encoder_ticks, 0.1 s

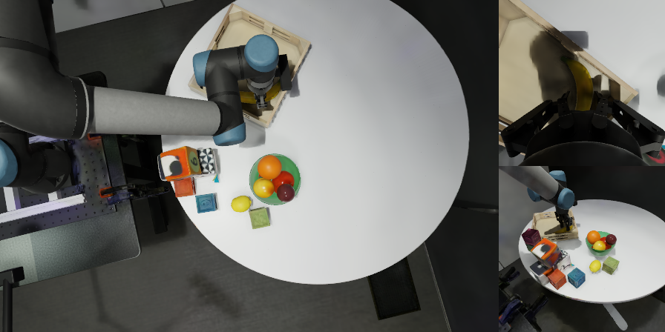R joints -184 -49 95 -135 -90 0, 661 90 46, 0 0 -100, -7 -100 0, 49. Camera 562 -201 990, 2 8 -100, 97 -22 0
-43,1485,3124,511,1025,2054,49

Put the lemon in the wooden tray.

-44,1463,3120,538,1028,2053,49
